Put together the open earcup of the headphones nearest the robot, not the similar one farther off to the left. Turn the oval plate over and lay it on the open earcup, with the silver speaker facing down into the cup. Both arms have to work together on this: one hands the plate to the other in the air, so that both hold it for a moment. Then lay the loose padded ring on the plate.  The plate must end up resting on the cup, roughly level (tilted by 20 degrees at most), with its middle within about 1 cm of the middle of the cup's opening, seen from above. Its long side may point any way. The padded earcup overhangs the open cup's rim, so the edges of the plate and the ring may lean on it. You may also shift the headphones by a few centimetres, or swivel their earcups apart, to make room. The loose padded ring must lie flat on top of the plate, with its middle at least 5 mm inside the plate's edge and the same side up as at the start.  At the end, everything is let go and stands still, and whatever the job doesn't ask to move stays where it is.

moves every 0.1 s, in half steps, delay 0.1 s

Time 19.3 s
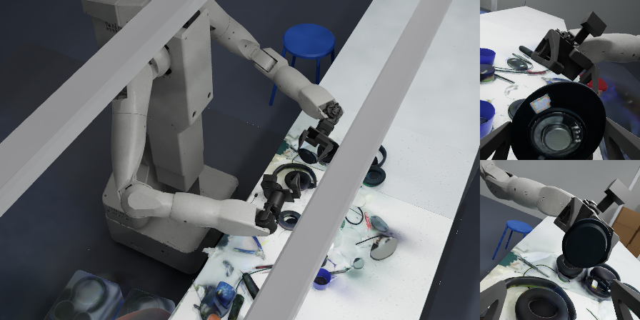C549 R539912586537490592586465462089e412907552 L557911604451507413417468545076e521921738 E500538

R515496521506500499500 L455488487476488532500
R512494519 L464492491482494523500
R511490512 L477496494488496515500
R508492507 L492494497495496507500
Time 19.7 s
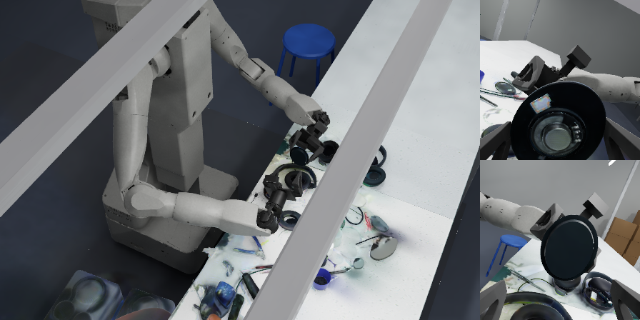C549 R541912589538483591585467459089e414910555 L550909602458486411421458544076e508931736 E500538

R505496504 L497494499
L496498500
hold
hold
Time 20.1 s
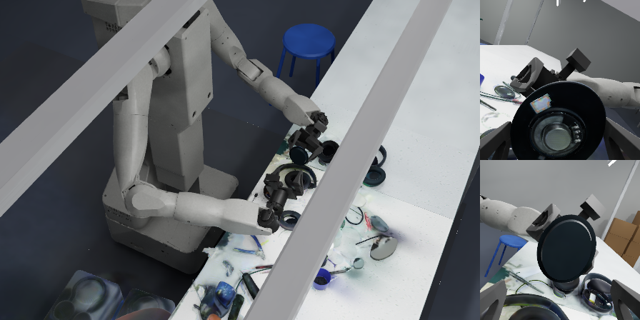C549 R542911589537483591585467459089e415910555 L550908602459484410421458544076e506932736 E500538

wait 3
R508494516
R518490531
R526484545
R527484553
R520486544
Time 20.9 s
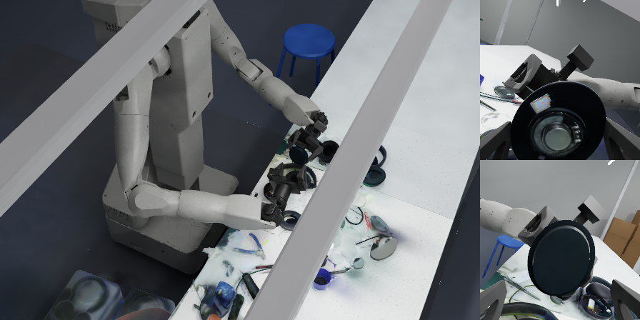C549 R546909595538484591585467458089e417911556 L550908602459484410421458544076e506932736 E500538

R513490529
R506496512
hold
hold
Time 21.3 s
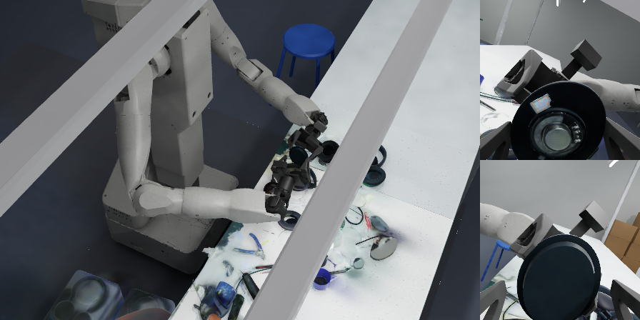C549 R548908601537483591585467459089e420913558 L550908602459484410421458544076e506932736 E500538

hold
R504500503502500499500
R505500511
R505500511
R505500513
R506498512
